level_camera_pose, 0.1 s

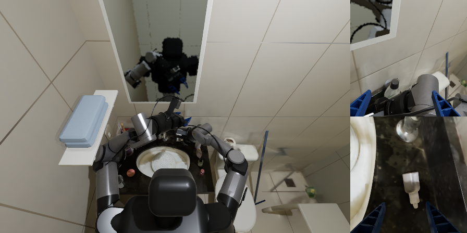R 77 1017 645, -38 86 35, 19 -29 94, 47. L 59 624 539, 63 40 66, 76 -17 -62, 69. Camera 1114, 1 76 65, 100 -1 0
R519754411462586535519471594047 L515656385563540566576483438069

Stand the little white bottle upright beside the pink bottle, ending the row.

R519756413465587535518470594048 L515656385563540566576483437070
